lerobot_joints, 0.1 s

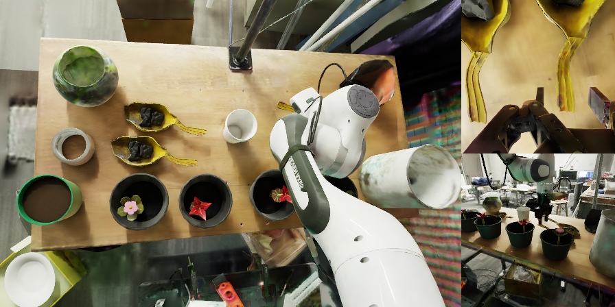R joints -1 24 -12 -108 7 132 -92, 618 -131 69, 0 0 -100, -96 26 0, 50. Camera 444 211 842, 16 -21 -97, -2 -98 21
{"j1.pos": -0.7, "j2.pos": 23.6, "j3.pos": -12.2, "j4.pos": -108.0, "j5.pos": 6.7, "j6.pos": 131.5, "j7.pos": -91.5, "grip.pos": 59}

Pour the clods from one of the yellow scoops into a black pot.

{"j1.pos": -0.9, "j2.pos": 24.3, "j3.pos": -11.9, "j4.pos": -109.5, "j5.pos": 7.1, "j6.pos": 133.9, "j7.pos": -91.9, "grip.pos": 59}
